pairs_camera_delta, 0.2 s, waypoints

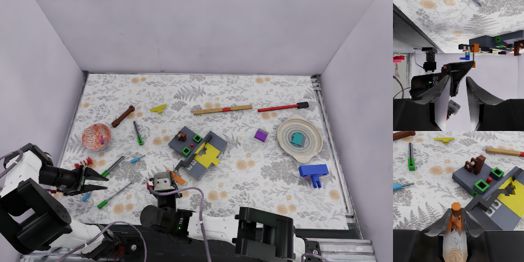R -98 151 817, -10 -81 57, 98 -17 -6, 11. L -314 178 785, 64 36 68, 1 -89 46, 23. Camera 909, 0 -46 -89

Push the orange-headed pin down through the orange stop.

R: position x=+3 y=-4 z=+0 rotation rx=-0.5 ry=-3.1 rz=+1.6 grip=-11 | L: position x=+0 y=+0 z=+0 rotation rx=+0.1 ry=+0.0 rz=+0.0 grip=+1
